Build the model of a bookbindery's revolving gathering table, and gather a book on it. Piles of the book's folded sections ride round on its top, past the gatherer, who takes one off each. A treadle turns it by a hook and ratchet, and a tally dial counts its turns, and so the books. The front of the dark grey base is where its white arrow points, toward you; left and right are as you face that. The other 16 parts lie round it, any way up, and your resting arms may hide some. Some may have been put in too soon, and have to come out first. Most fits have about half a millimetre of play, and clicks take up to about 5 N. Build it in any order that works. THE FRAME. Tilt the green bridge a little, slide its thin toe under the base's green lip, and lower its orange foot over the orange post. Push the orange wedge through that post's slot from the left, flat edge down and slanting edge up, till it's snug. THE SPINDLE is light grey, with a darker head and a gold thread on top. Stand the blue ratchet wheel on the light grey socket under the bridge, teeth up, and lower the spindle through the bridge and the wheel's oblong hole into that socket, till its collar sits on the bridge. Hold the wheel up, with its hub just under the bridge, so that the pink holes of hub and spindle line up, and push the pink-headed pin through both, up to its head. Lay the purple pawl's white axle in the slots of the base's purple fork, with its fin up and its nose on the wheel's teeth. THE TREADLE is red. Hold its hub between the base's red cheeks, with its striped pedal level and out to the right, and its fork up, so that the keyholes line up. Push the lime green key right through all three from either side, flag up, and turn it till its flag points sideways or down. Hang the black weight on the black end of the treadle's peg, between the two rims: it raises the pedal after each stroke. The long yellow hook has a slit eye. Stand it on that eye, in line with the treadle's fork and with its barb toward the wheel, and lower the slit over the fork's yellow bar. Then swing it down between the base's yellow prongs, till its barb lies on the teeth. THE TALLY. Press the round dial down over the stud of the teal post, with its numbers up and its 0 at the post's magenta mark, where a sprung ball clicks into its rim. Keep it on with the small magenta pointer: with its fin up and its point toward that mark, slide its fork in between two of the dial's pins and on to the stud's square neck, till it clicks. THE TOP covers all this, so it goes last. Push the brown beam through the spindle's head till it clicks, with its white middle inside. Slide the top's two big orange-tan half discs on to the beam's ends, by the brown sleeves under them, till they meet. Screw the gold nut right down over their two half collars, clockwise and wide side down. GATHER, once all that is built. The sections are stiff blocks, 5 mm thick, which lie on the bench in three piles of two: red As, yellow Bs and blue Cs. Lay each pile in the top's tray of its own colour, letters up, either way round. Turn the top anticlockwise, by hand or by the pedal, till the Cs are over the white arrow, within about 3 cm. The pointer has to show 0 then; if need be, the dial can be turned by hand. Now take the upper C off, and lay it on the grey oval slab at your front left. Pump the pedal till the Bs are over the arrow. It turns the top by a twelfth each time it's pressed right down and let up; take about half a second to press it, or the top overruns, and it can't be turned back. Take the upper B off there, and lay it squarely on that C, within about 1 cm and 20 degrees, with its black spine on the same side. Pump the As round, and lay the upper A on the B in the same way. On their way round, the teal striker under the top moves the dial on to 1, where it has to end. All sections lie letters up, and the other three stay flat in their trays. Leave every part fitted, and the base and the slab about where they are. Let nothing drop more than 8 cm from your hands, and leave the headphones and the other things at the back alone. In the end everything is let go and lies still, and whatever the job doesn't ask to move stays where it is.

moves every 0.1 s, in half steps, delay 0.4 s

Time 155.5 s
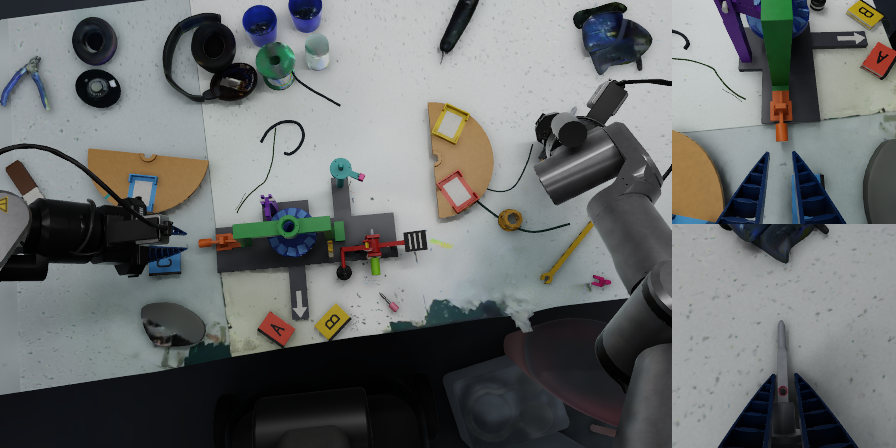C580 R613715330531582547584499446019e585618245 L439705277563578505508500400022e392616218

R500500500498500500482
R500500500498500500482
R500498500500500500492
R500500500500500500492
R504500496498500500492
R504502496
hold
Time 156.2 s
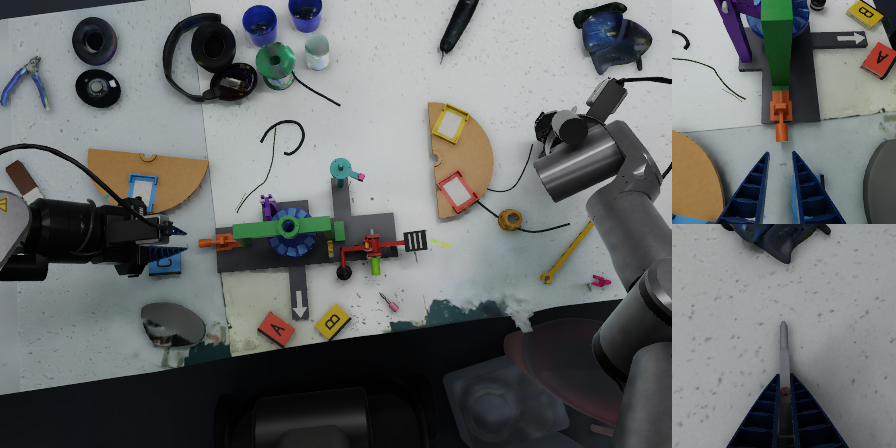C580 R613715331530583548584500446009e584618245 L439705277563578505508500400022e392616218

hold
hold
hold
hold
hold
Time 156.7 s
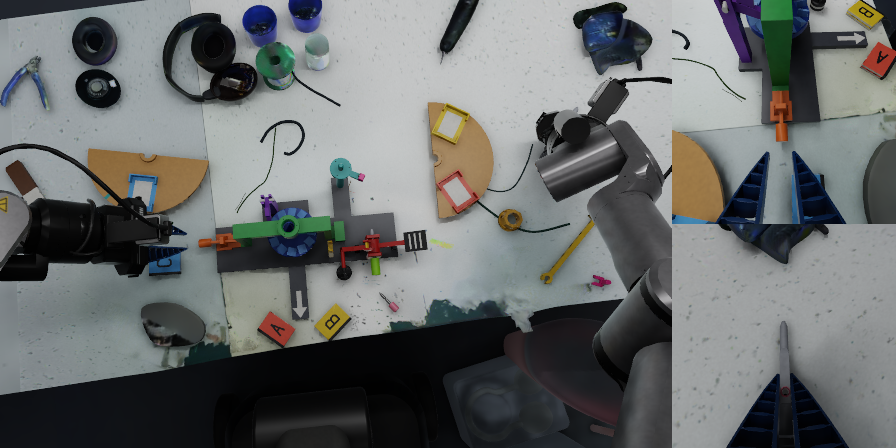C580 R613715331531583547584499446009e584618245 L439705277563578505508500400022e392616218

hold
R500486502
R500474502
R506468500
R506482496
R506482496
R506478494
R508470497
R506470496
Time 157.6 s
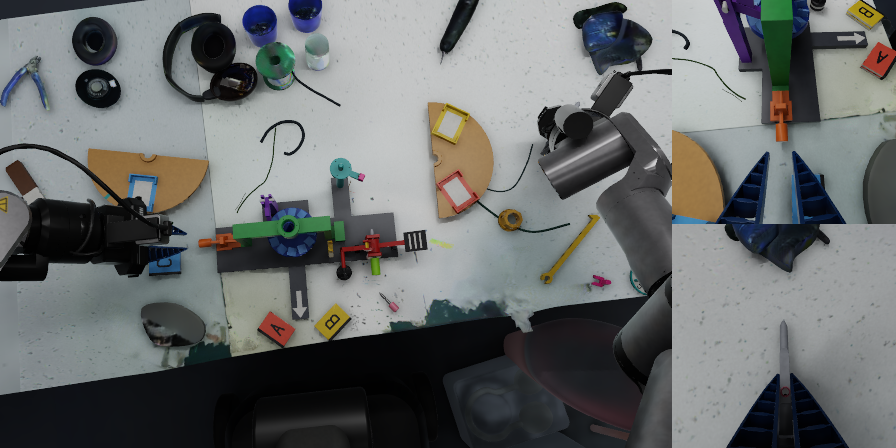C580 R612711331530583547584500446009e588615244 L439705277563578505508500400022e392616218

R506470498
R504480498
R504490500
R504496498
R504496498
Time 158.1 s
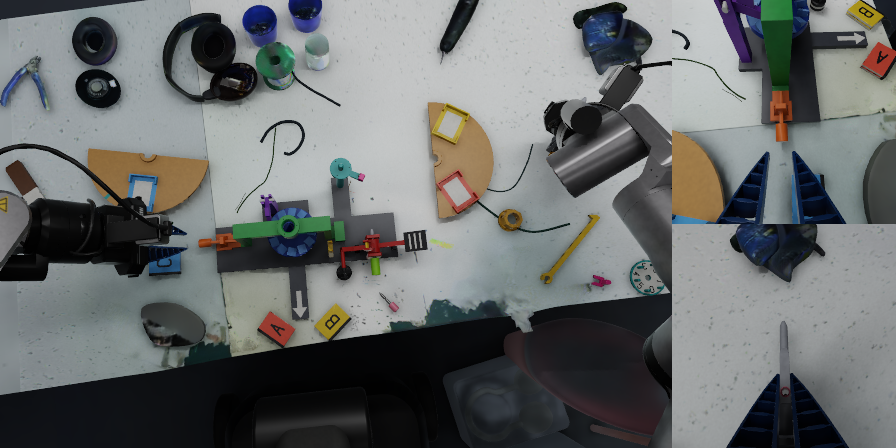C580 R612705331530583547584500446009e593611243 L439705277563578505508500400022e392616218

R506498498
R506498498
R504498498
hold
hold
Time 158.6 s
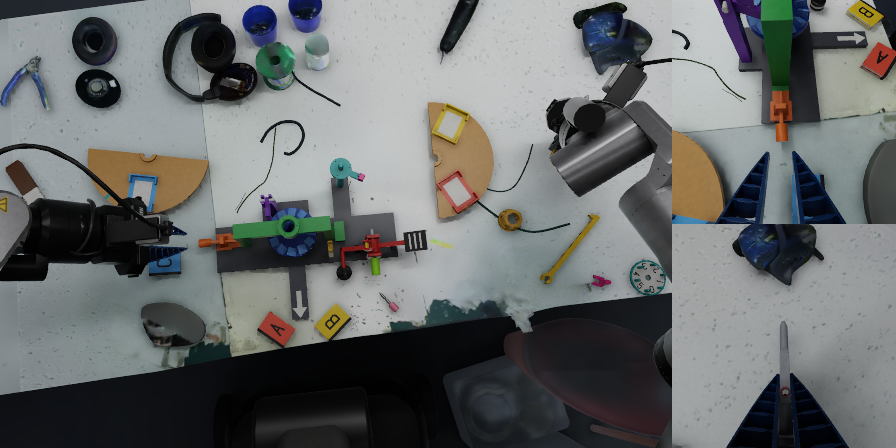C580 R612703331530583547584500447009e594610242 L439705277563578505508500400022e392616218

hold
R469502506500502506492e492504505
R382504519496506526492e470510520
R255496532490506555492e439518538
R143464530482498579492e412518550
R262464519488494551492e441510534
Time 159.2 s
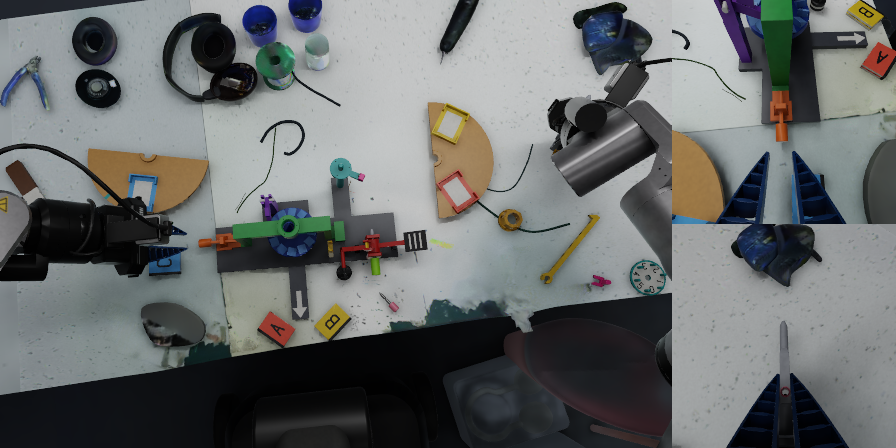C580 R613702331530583547584500446009e593610243 L439705277563578505508500400022e392616218

R232428494484486557492e431506533
R135374443466474582492e403504539
R218392465481476561492e424502528
R264366441484472555492e430496521
R241322391473458568492e418494520
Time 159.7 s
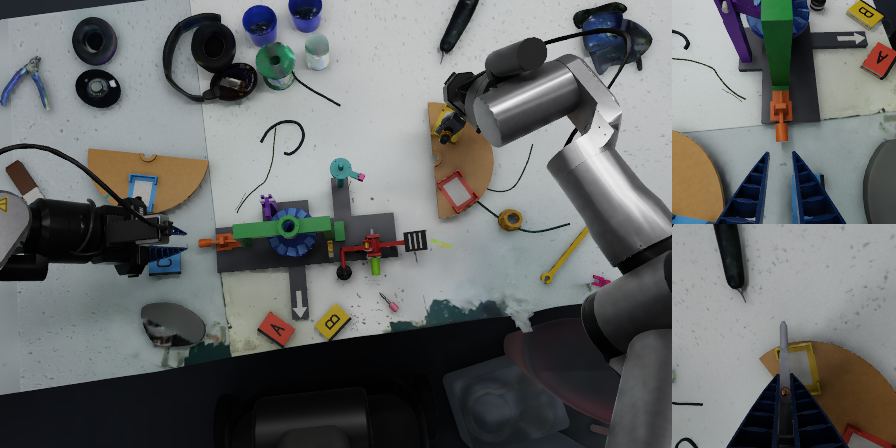C580 R554698334490593534577529443009e579613251 L439705277563578505508500400022e392616218

R309360426486466549492e437492515
R384390439492474533492e453492509
R412412439490478527492e464496505
R442440466497486518492e476496504
R488486493
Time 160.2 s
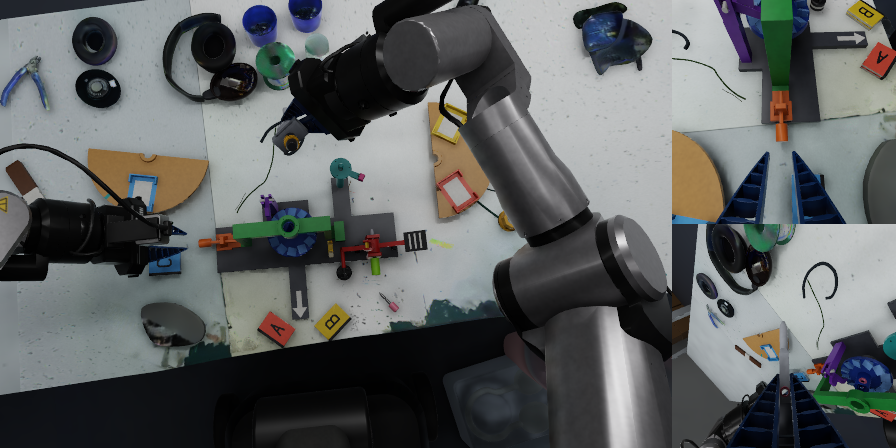C580 R483663315434575503565559452009e561613257 L439705277563578505508500400022e392616218

R496498498
R496498498
R496498498
R496498498
hold
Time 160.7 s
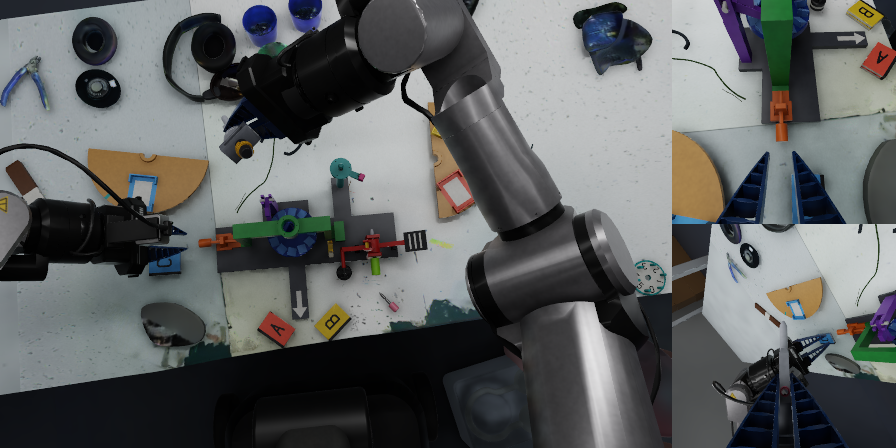C580 R470649307424564491561567457009e555612258 L439705277563578505508500400022e392616218

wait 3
L512488505504500496500e496500494
L543456521517502483500e491502483
L573410539534506468500e486506471
L586364552547506459500e483508461
L582326556557504458500e479506452
L563302547561502460500e478504448
L542298531561500464500e480502448
L521316516556498472500e481500453
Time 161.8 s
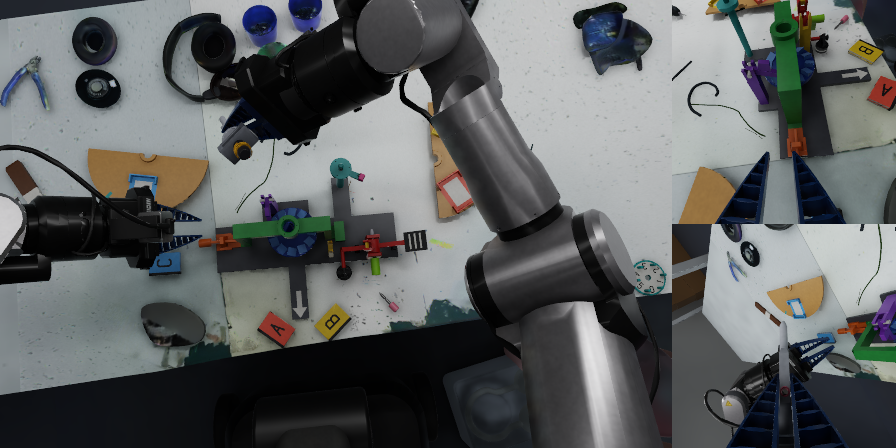C580 R470649306424564491561567457009e554612258 L451691283575565515506517402022e390617214

L508356503543498481500e487498461
L500414498527498490500e492498475
L498468498510498497500e497498490
L498496500
hold
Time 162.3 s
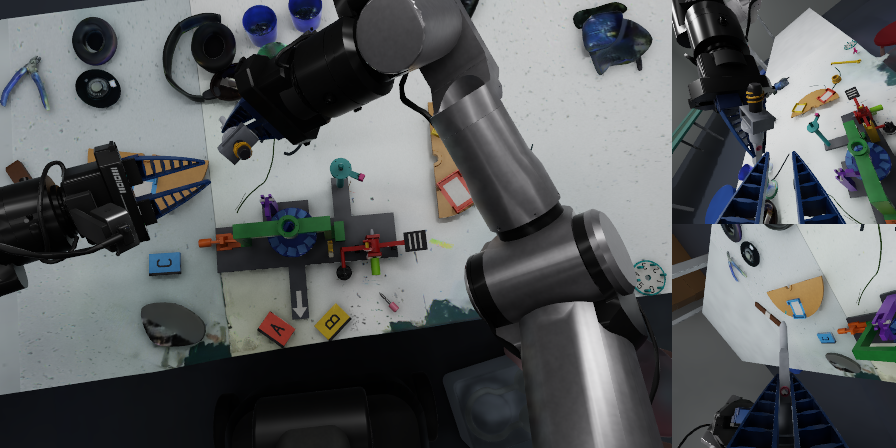C580 R470649306424564491561567457009e554612258 L464642292590524537516561423022e385618203

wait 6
L508502505
L518504507
L523504508500502500500
L523502508
L518502507
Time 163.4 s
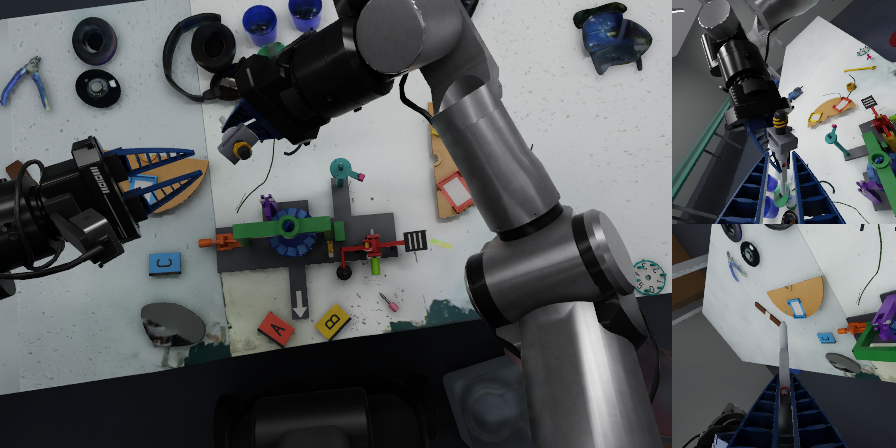C580 R470649306424564491561567457009e554612258 L464635292590518540519567428022e385618200

L516502505
L516502505500502500500
L516502505
L514502505
L512502505
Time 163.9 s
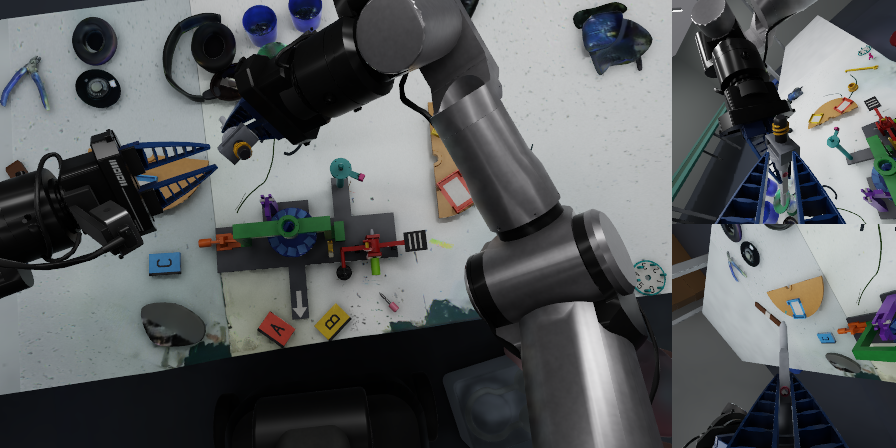C580 R470649306424564491561567457009e554612258 L469635294590518539518567428022e386618203

L512502503
L510502503
L510500503
L510500503500502498500
L510502503
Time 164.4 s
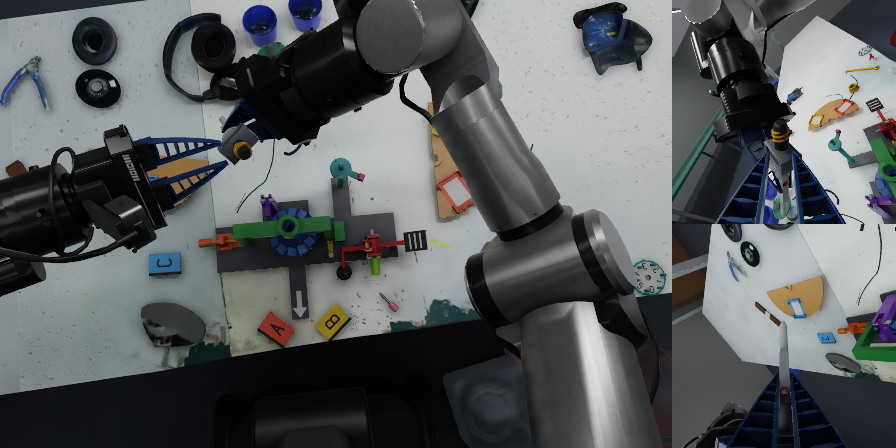C580 R470649306424564491561567457009e554612258 L472636295590518539517567428022e387619205

L510502501
L510500501
L510502503
L510502503
L510502503
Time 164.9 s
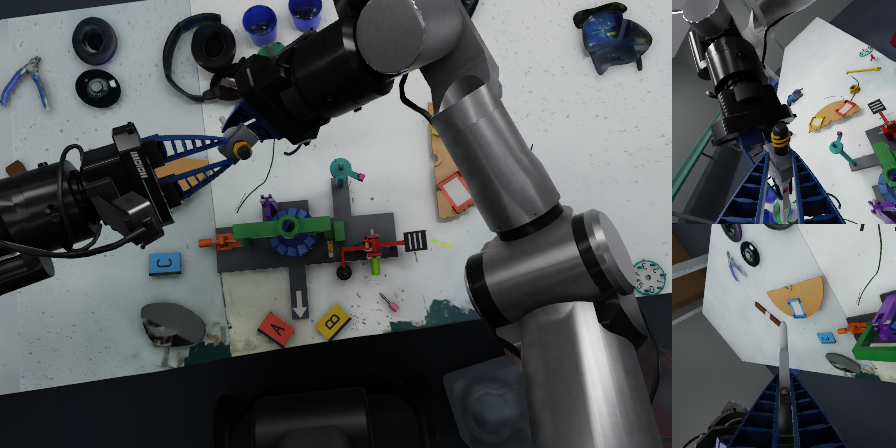C580 R470649306424564491561567457009e554612258 L473636296591518538517567428022e388620207

L510500503
L508500503
L506500502
hold
hold
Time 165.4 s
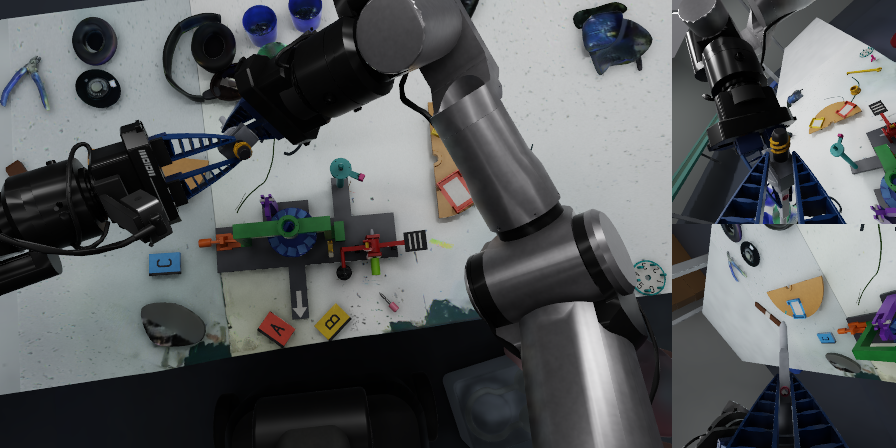C580 R470649306424564491561567457009e554612258 L475637297591518538517567428022e389620208

hold
hold
L500502500498500500485
L500502500498500500485
L500500500500500500492
L500500500500500500492
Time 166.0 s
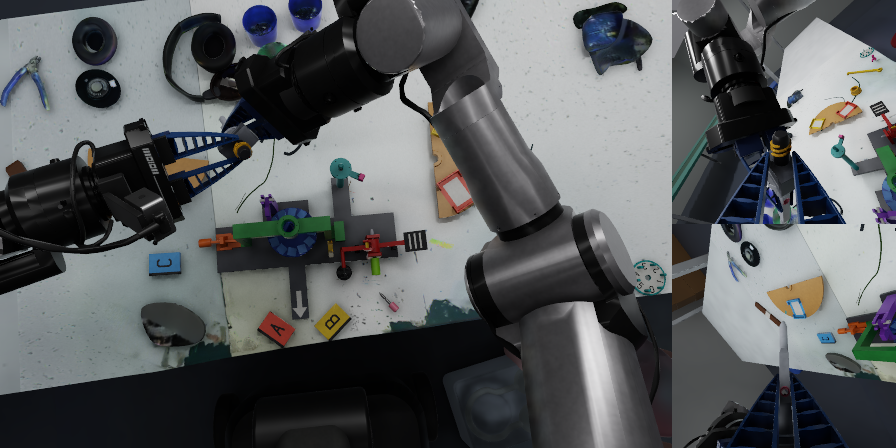C580 R470649306424564491561567457009e554612258 L476637297591518538517567428022e389621209

L500500500500500500492
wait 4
R500500500500500500514
R500500500500500500508
R500500500500500500505
R500502502
R500502502
hold
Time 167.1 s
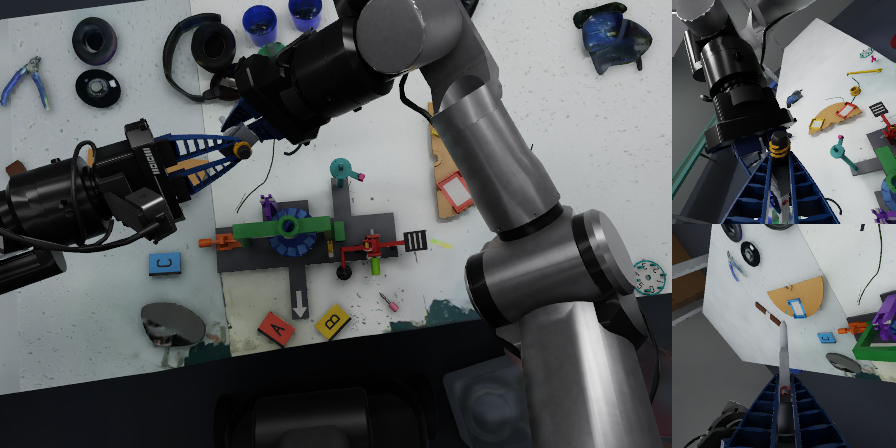C580 R469649306423564491561567457015e554612258 L476637297591518538517566427016e389620209

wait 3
R510492501
R520484501
R524482504
R524484504
R526482504
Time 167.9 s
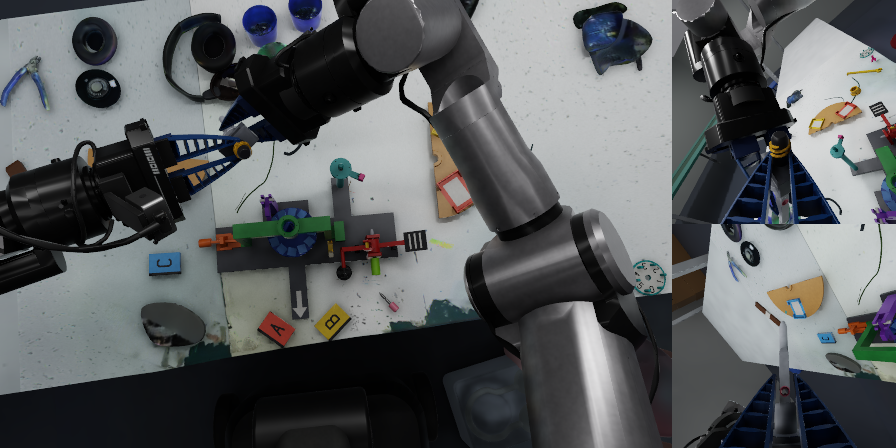C580 R470649306423564490561567457017e555612258 L476637297591518538517566427016e389620209

R526482504
R524482504
R524482504
R522482504
R514488503
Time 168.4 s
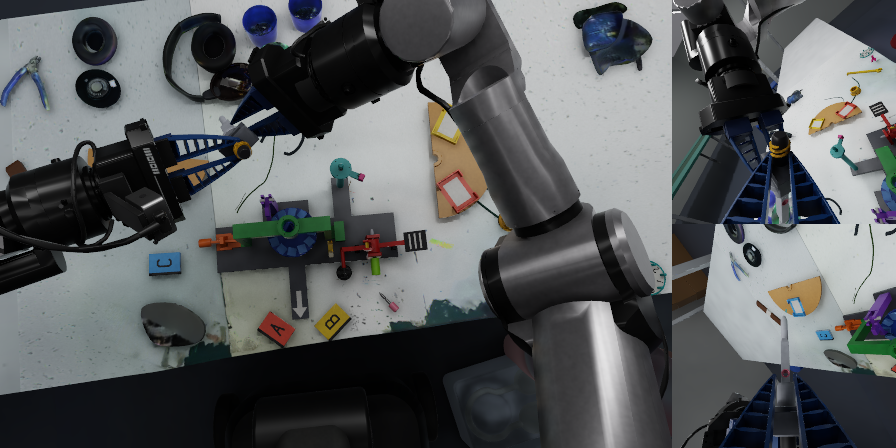C580 R475644307423564490561567457017e558611259 L476637297591518538517566427016e389620209

R506494502
hold
hold
hold
hold
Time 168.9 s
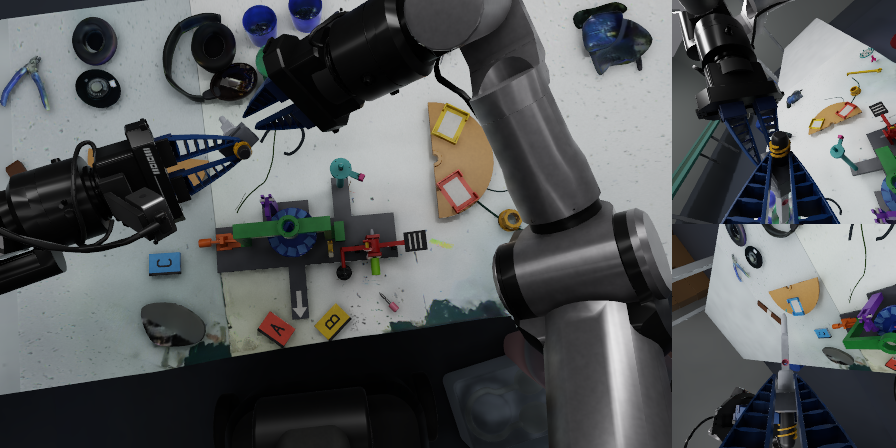C580 R479641307423564491561567457017e561609259 L476637297591518538517566427016e389620209

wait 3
R504508498496504500500e502506496
R511528491488510499500e511520489
R523558482476518496500e520540477
R536582475466528494500e527556466
R545596463461534491500e534568452
R552606454455540491500e538572441
R558608446453544491500e541572431
R560606442455544491500e542568423
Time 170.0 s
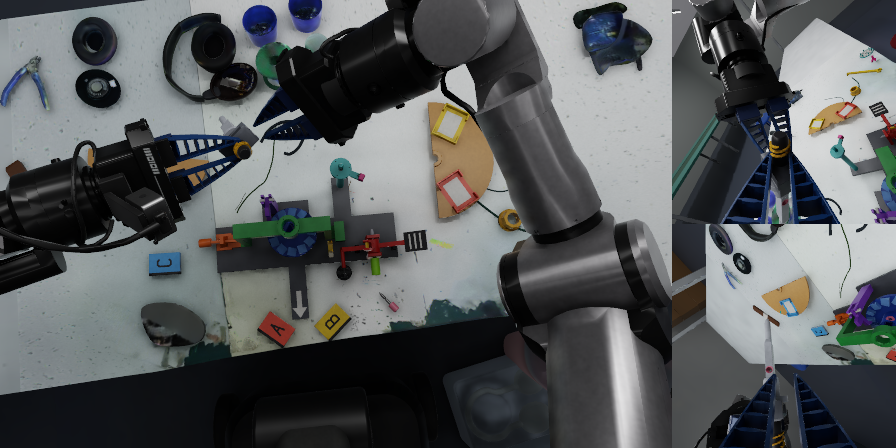C580 R482648305424564491557559443017e564614255 L476637297591518538517566427016e389620209

R561598440457542491500e538560421
R557586440461540491500e534550424
R548570445467536492500e529538432
R537552457474526494500e522526445
R524532474486516497500e512514467
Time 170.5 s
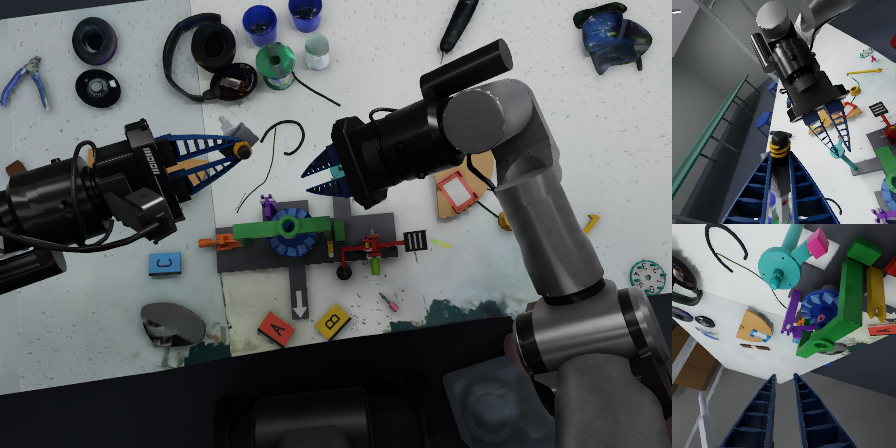C580 R496673294426567493531524408017e573631241 L476637297591518538517566427016e389620209

R511514489494506498500e505506484
R504506496
hold
hold
hold
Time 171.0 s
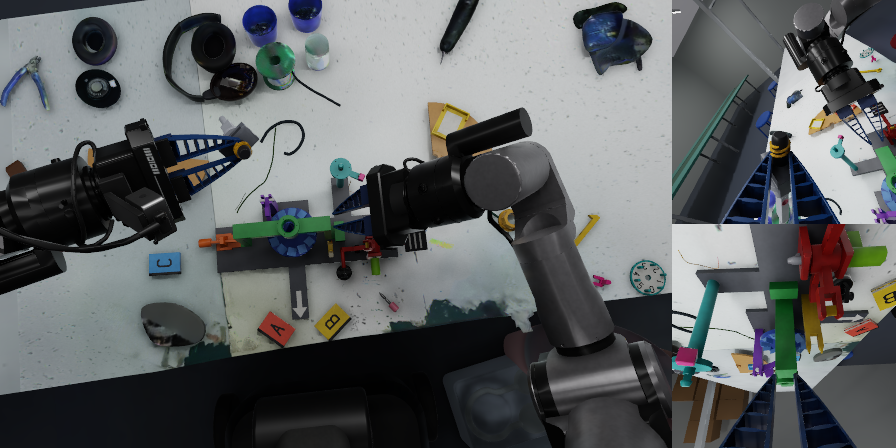C580 R505686284428570494509501400017e578638228 L476637297591518538517566427016e389621209

L509508489493498491490e501508490
L529526464470488470490e505528464
L545554439442478448490e509548432
L546572425424472436490e514554413
L533574430426470444490e516544413
L520556447446480464490e513528437
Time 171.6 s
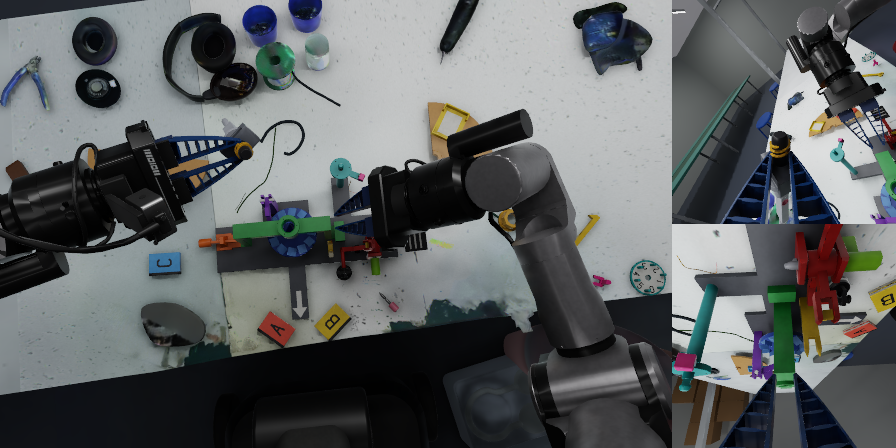C580 R505686283429570494509500400017e578638227 L478637296591514539523562425016e390622206

L510526475477492486490e506510472
L502508494
hold
hold
hold
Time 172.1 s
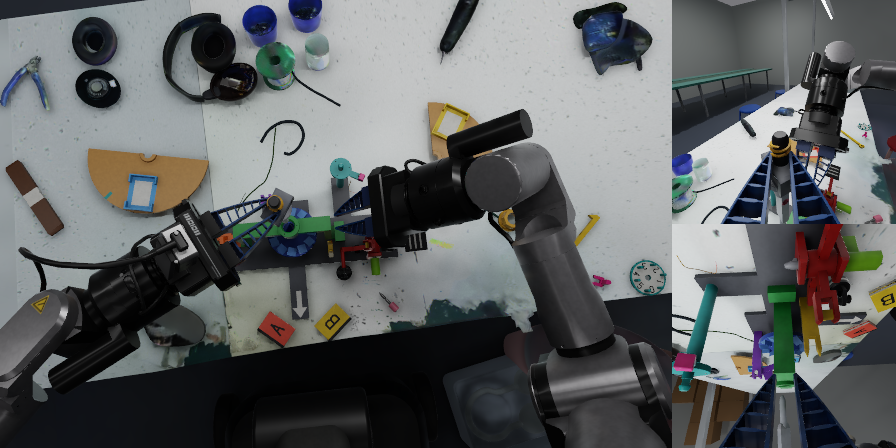C580 R505686283429570494509500400017e578638227 L486650282584501555555503416016e392631190

hold
L500514498
L500526498
L498530500
L498530500
L500530502
L500530502
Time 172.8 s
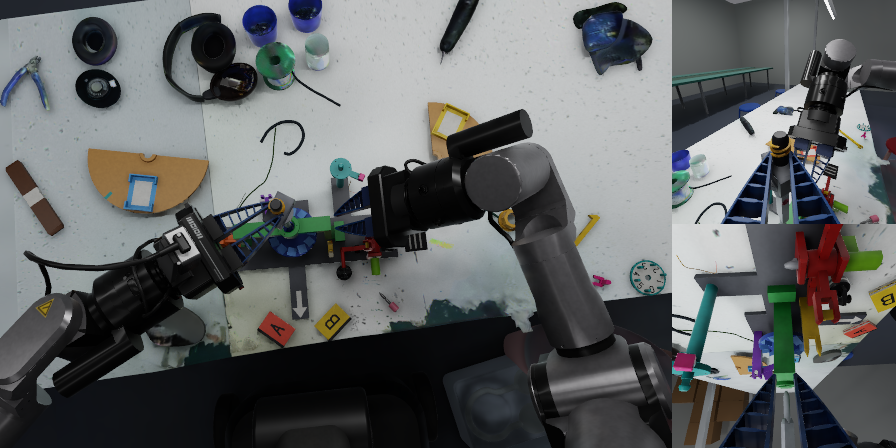C580 R505686283429570494509500400017e578638227 L486653281583501555555500417016e393632189

L498520502
L498522500
L498526502
L498520502
L498518502
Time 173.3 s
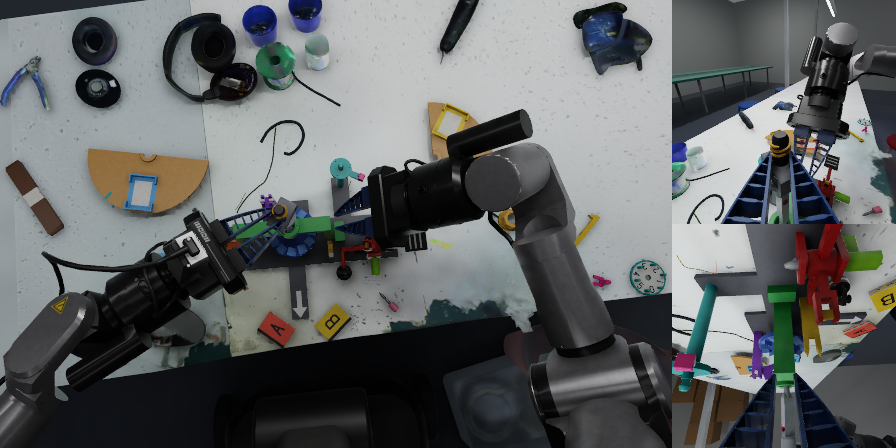C580 R505686283429570494509500400017e578638227 L486660281583501555555500417016e397636188

L500524500
L500520500
L500516502
L500520502
L498522502
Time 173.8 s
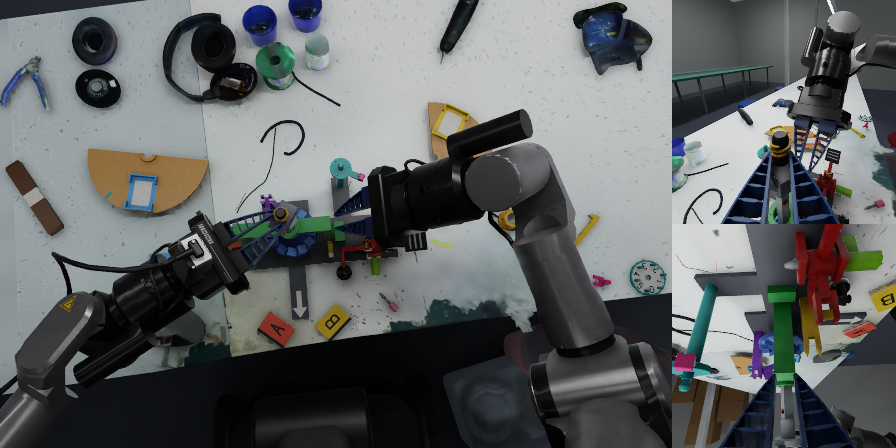C580 R505686283429570494509500400017e578638227 L486665281583501555555500417016e400638188

L498518502
L500516502
L500514502
L500508502
L498510502
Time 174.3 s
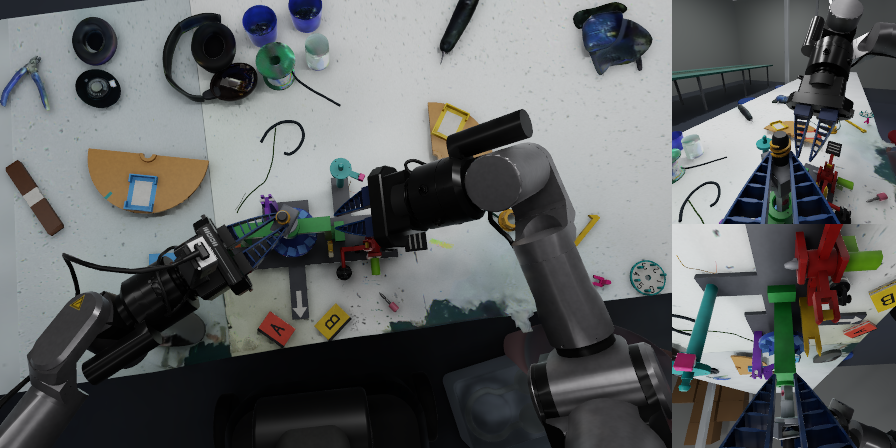C580 R505686283429570494509500400017e578638227 L486671281583502555555500417016e403641188

L500512502
L500512502
L500508502
L498508502
L498508502
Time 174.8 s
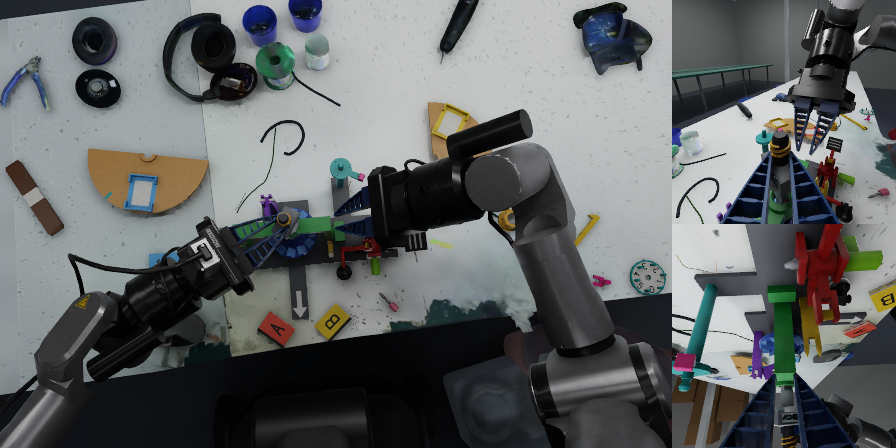C580 R505686283429570494509500400017e578638227 L486674281583502555555500417016e405642188

L500508500
L500508500
L500508500
L500508502
L500508502
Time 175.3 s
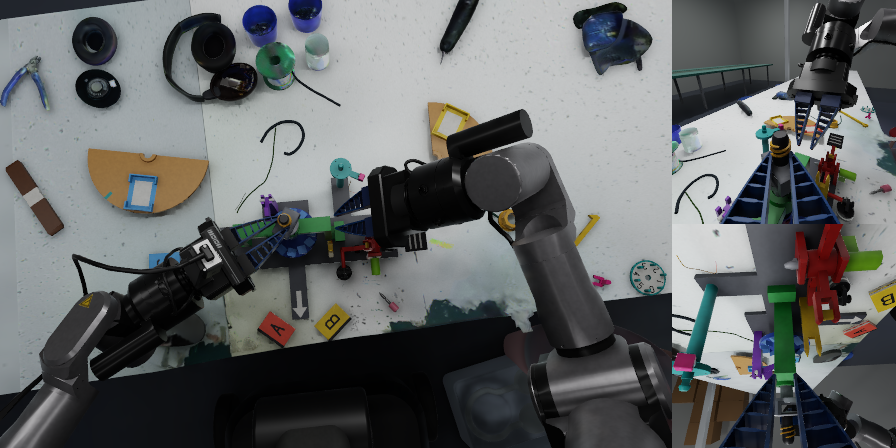C580 R505686283429570494509500400017e578638227 L486677281583502555555500417016e406643189

L500504500
L500504500
L500506500
L500508500
L500510500
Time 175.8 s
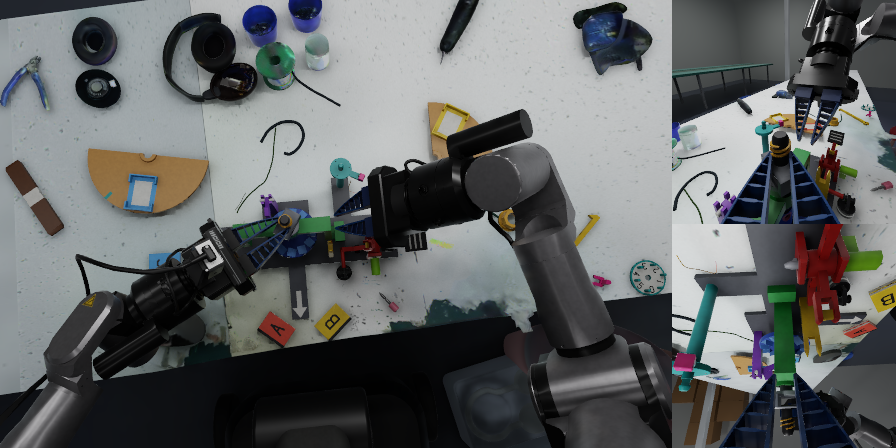C580 R505686283429570494509500400017e578638227 L486679281583502555555500417016e407644189

L500508500
hold
hold
hold
hold
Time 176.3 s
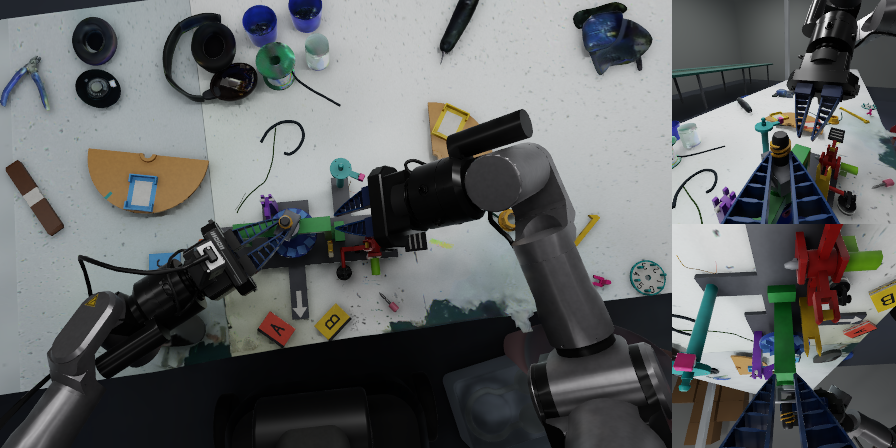C580 R505686283429570494509500400017e578638227 L486680281583502555556500417016e408644189

L500500502500500500514
L500500500500500500508
hold
hold
hold
hold
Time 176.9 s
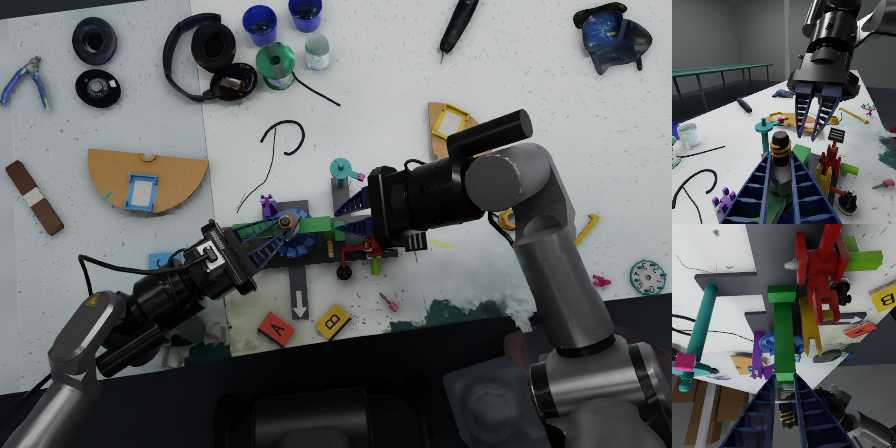C580 R505686283429570494509500400017e578638227 L486680282583501555555500417021e408644189

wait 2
L490500495
L481500489
L477498488
L479496488
L483486491
L484478493
L484474493
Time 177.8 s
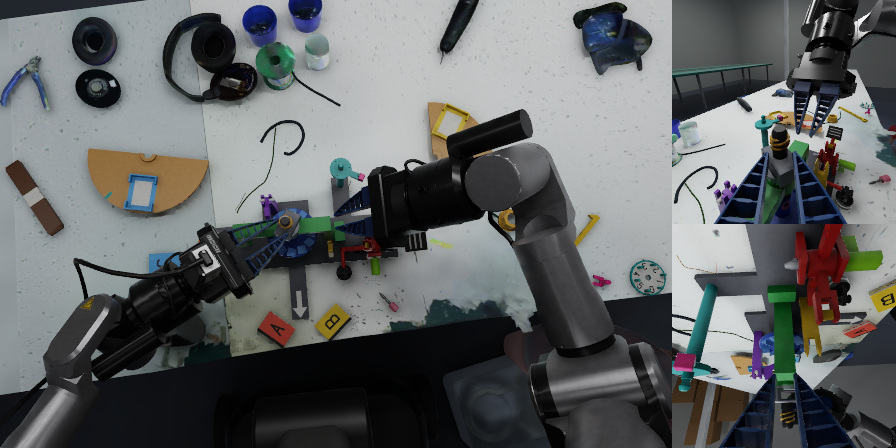C580 R505686283429570494509500400017e578638227 L484681280583502555555500417023e407644188

L486484495
L488484495
L488476495
L486472495
L488480497
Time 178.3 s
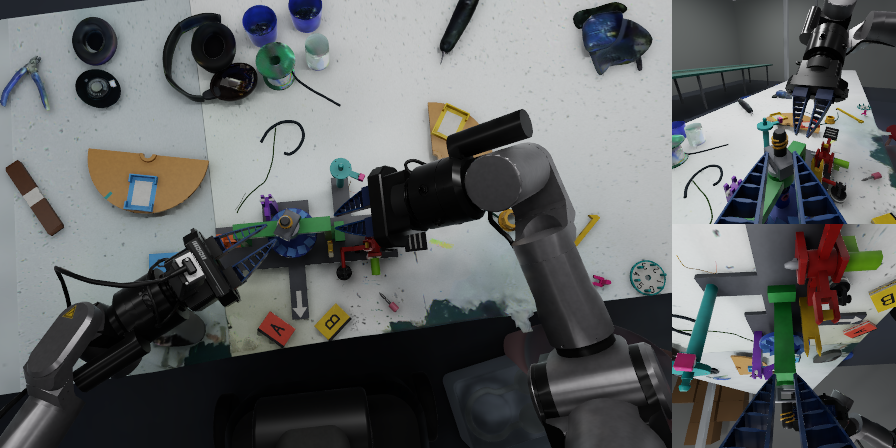C580 R505686283429570494509500400017e578638227 L480677277583501555555500417023e403641185

L494492500
hold
hold
hold
hold
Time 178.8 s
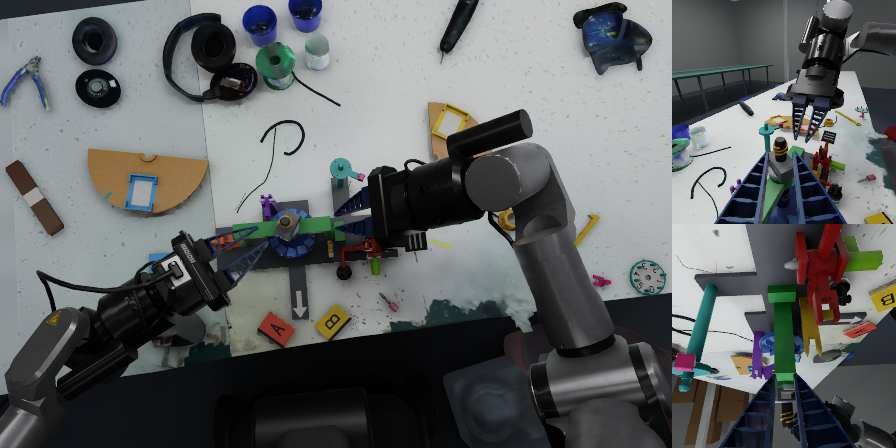C580 R505686283429570494509500400017e578638227 L478672276583501555555500417023e400639183

R500500498502498500500e500500498
R505506490508490495500e504500498
R509512481517478489500e508498497
R516518469525466484500e512496495
R523524462532456480500e517494493
R529528454534446476500e519494493
R536528450538438475500e521492493
R538526449540432475500e525492490
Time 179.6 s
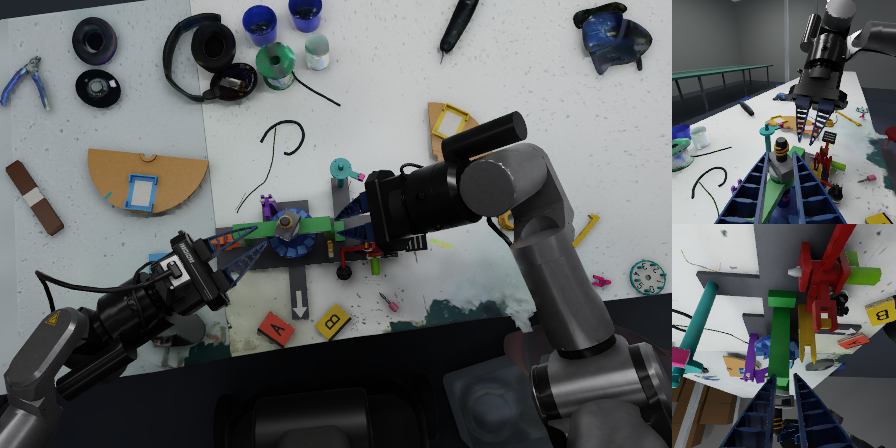C580 R506688281433574493520509402017e579638227 L478672276583501555555500417023e400639182

R542526445538428473500e525490490
R544522445536424473500e525490490
R546516447536420475500e525488490
R544512449534418476500e527488488
R542508449530420476500e525488490
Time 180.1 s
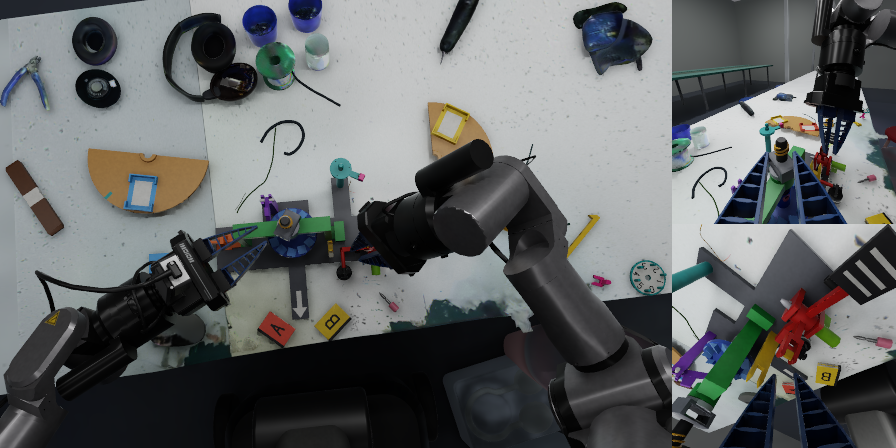C580 R514695269456589491571529435017e584636225 L477672276583501555555500417023e400639182

R540502453526424478500e523488490
R535496456521428482500e523488490
R529494460517434483500e521488489
R525492464515440485500e519488491
R520492467513448487500e517490491
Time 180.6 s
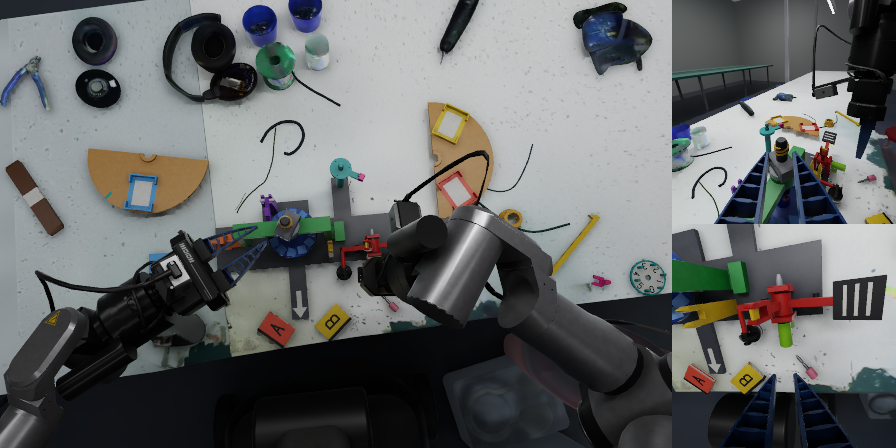C580 R525698257481598499598519509017e590634222 L477672276583501555555500417023e400639182

R518492473511460491500e515490493
R511494481506470494500e512492495
R509496489502482496500e506496496
R504498494500494498500e502500498
R504500498
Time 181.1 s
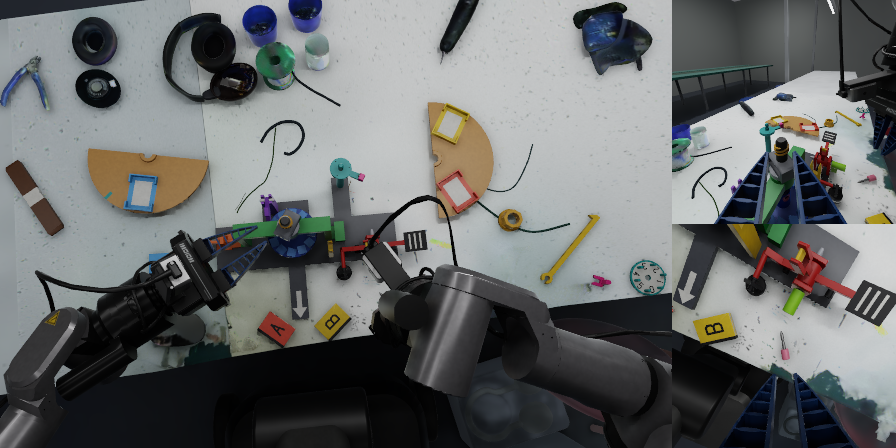C580 R531696249493599508579501561017e594631220 L477672276583501555555500417023e400639182

hold
hold
hold
R502512500500500498509
R502524502500500500509
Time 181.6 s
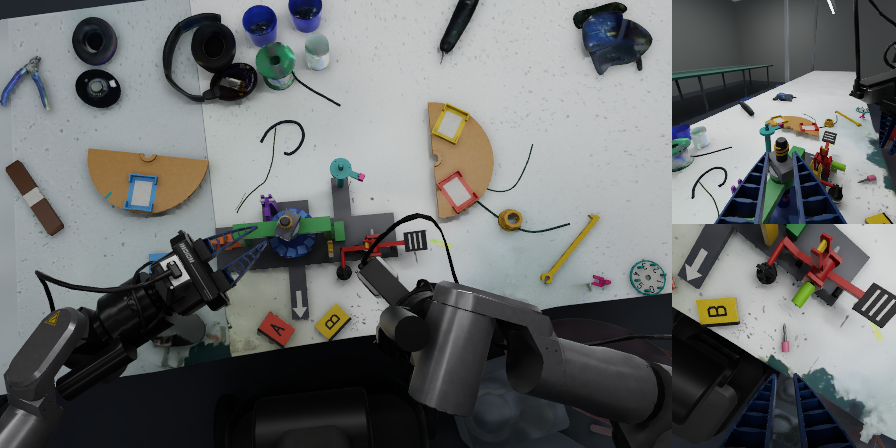C580 R532695247494599509572498569017e595631219 L477672276583501555555500417023e400639182

R496530500498500502505
R498530500e501494508
R496530500e501494510
R502526504
R500524504
R498524504
R496520500
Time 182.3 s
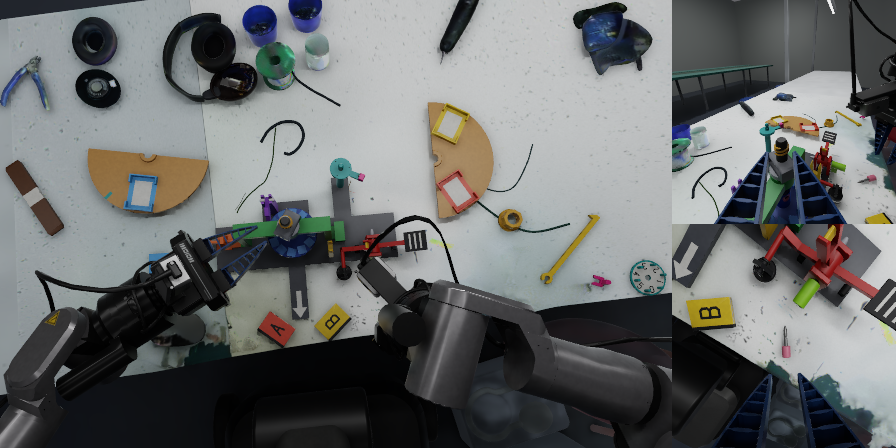C580 R532701247494599508572499569026e596631219 L477672276583501555555500417023e400639182

R496518500
R496518500498500502500
R496518498
R498516498
R496514500
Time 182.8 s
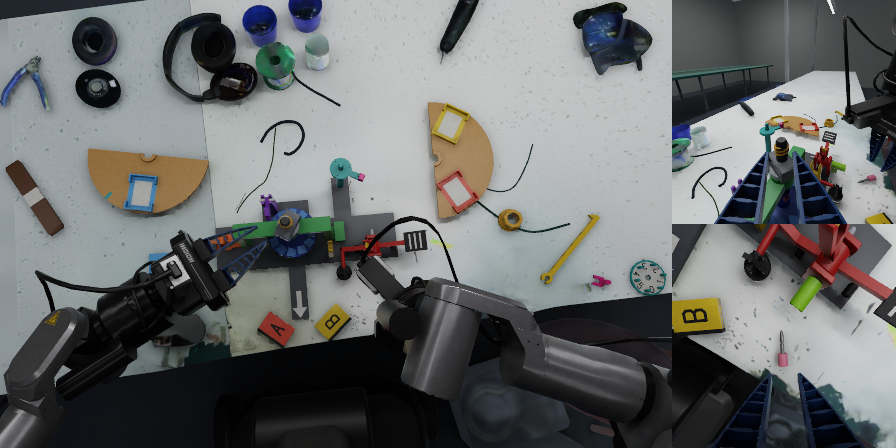C580 R533707248494599509572498569026e595631219 L477672276583501555555500417023e400639182

R496512500
R496512500
R498512500
R498510498
R496510498
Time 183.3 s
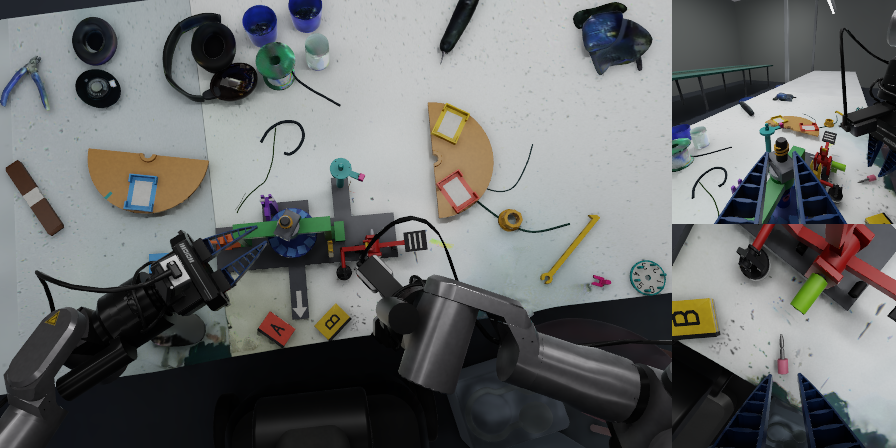C580 R532711249494600508572499569026e594632218 L477672276583501555555500417023e400639182

R496510498
R496510500
R496510500
R496510500
R496510500
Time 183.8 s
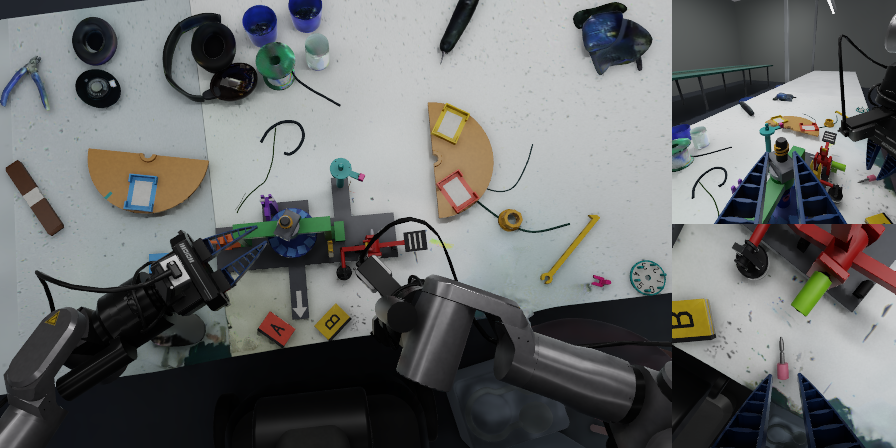C580 R532713249494600508572499569026e594633218 L477672276583501555555500417023e400639182

R496510498
R496510498
R498506498
hold
hold
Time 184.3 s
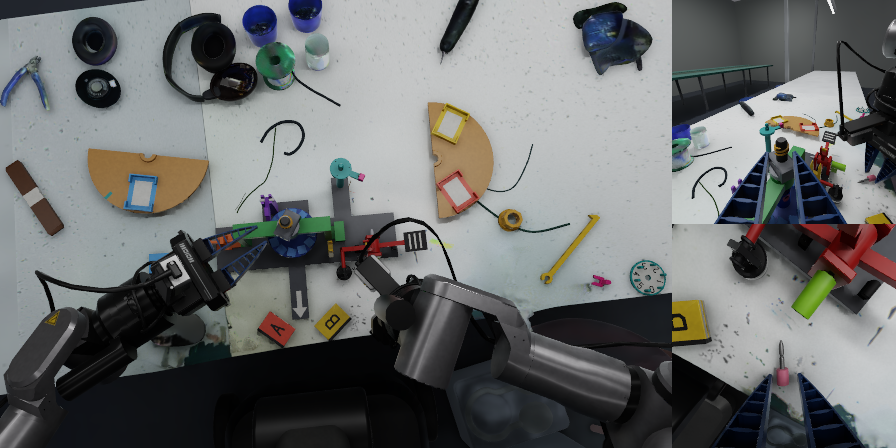C580 R532716249494600508572499569026e593634218 L477672276583501555555500417023e400639182

hold
R498500500498498502475
R498500500498498500475
R502500504500500500488
R500500502500500500490
R498500500500500500490
